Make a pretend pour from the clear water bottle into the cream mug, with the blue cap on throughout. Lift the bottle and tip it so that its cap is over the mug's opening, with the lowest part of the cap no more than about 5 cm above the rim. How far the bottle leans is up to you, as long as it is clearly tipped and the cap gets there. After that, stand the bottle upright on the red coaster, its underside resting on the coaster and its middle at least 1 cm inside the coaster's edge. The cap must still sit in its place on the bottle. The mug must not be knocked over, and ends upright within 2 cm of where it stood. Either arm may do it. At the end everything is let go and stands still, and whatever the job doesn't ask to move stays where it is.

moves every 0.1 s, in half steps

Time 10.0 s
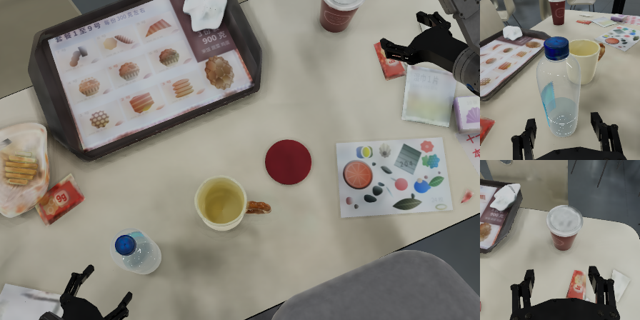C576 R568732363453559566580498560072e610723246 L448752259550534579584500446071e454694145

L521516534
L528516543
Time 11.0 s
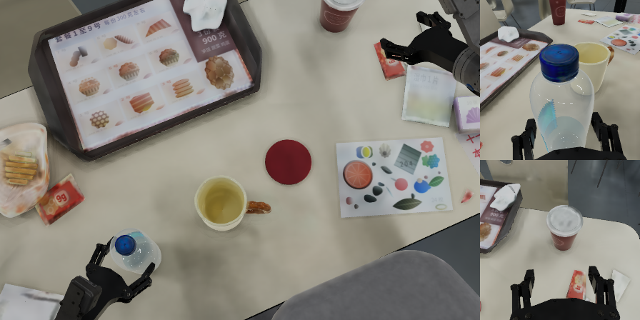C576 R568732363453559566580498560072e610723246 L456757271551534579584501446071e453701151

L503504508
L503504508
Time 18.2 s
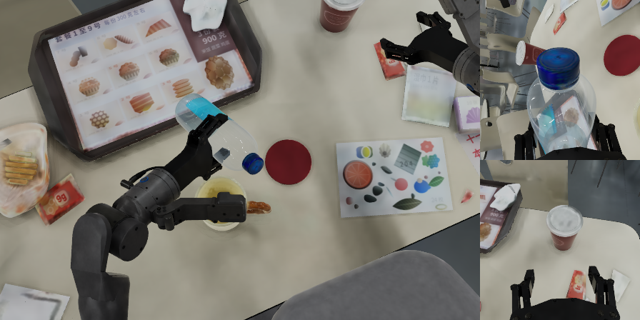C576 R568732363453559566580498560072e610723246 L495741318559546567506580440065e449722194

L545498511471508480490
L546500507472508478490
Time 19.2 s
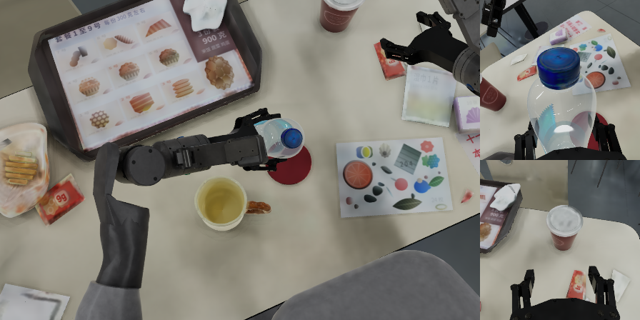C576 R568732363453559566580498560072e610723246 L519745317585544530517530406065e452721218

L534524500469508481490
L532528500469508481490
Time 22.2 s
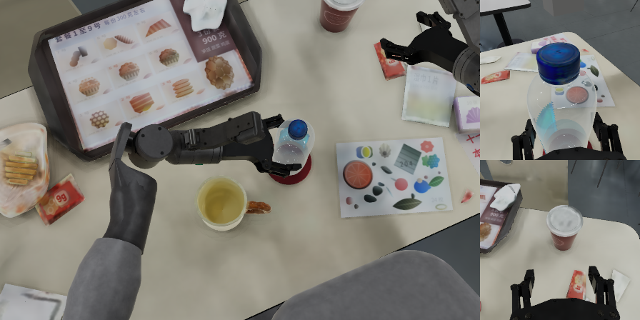C576 R568732363453559566580498560072e610723246 L526757317593534512513501401071e449714232

L454480493
L433472495
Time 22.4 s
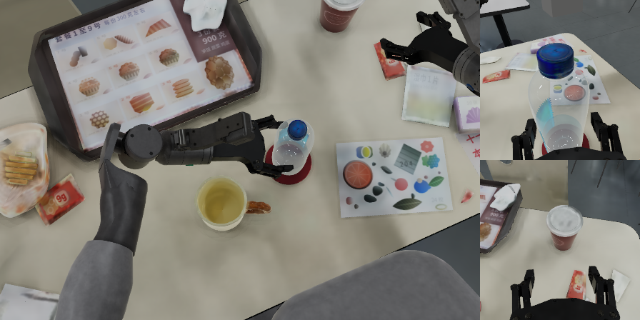C576 R568732363453559566580498560072e610723246 L521755316594533512512501401071e446713231

L435468496e452470492
L445470498e452466496
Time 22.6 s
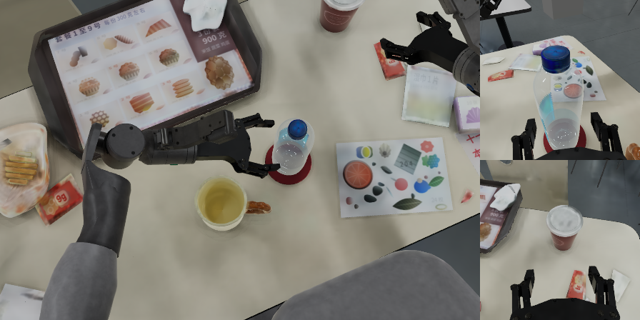C576 R568732363453559566580498560072e610723246 L515751316594533512513500401071e442710230

L460486497
L461468495
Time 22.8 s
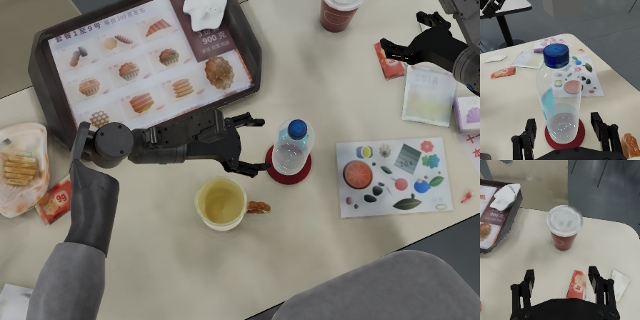C576 R568732363453559566580498560072e610723246 L511749315593533512513501401071e439708229

L451444494
L461458500e465470495
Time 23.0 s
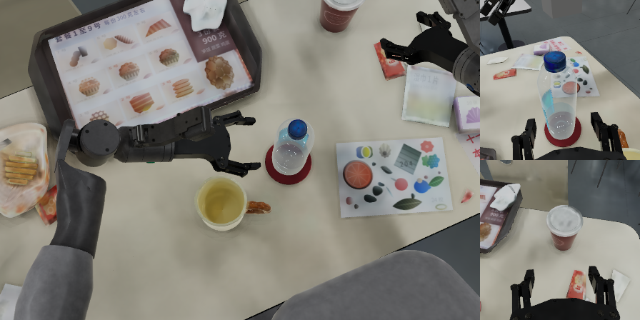C576 R568732363453559566580498560072e610723246 L507744315594533512513501401071e436706228

L484484502e482480502
L496504499
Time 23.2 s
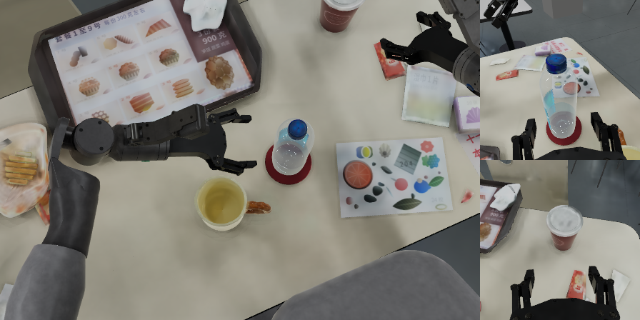C576 R568732363453559566580498560072e610723246 L506743315594533512513501401071e434704228

hold
hold
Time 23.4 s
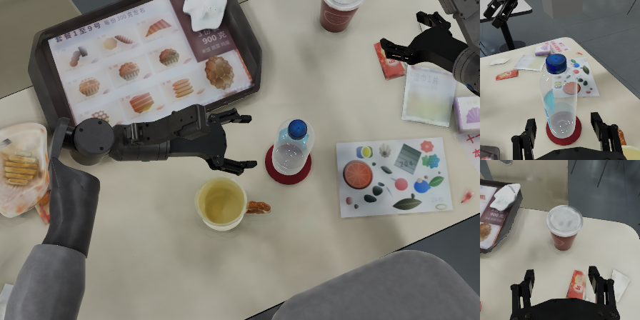C576 R568732363453559566580498560072e610723246 L506743315593533512513501401071e434704228

hold
hold
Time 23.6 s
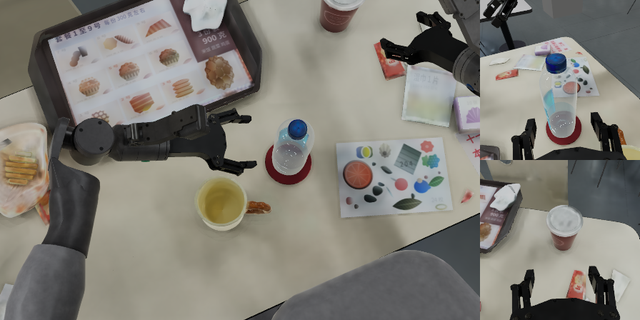C576 R568732363453559566580498560072e610723246 L506743315593533512513501401071e434704228

hold
hold
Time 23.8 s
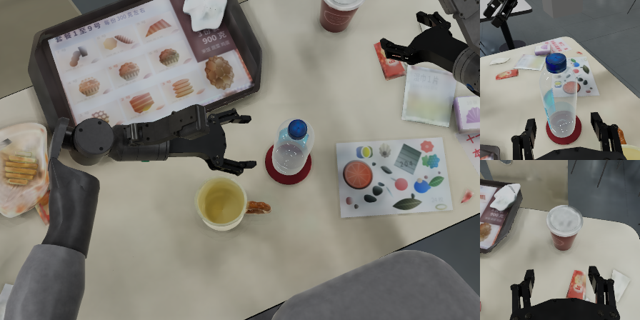C576 R568732363453559566580498560072e610723246 L506743315593534512513501401071e434704228

hold
hold
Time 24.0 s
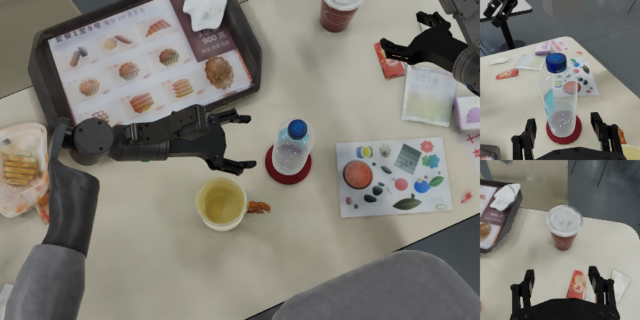C576 R568732363453559566580498560072e610723246 L506743315593534512513501401071e434704228

hold
hold
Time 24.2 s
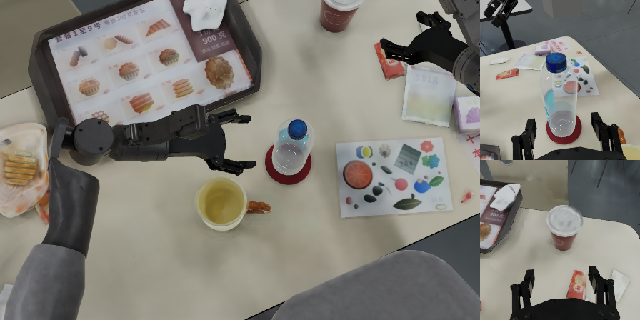C576 R568732363453559566580498560072e610723246 L506743315593534512513501401071e434704228

hold
hold
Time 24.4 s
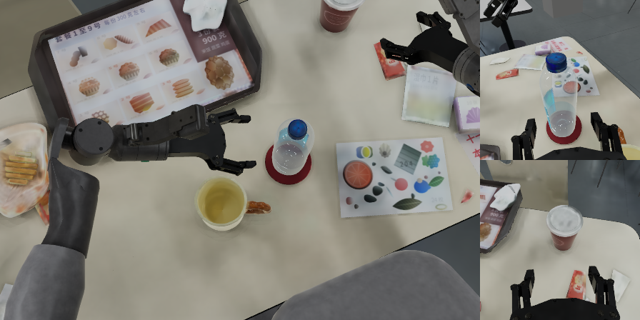C576 R568732363453559566580498560072e610723246 L506743315593534512513501401071e434704228

done
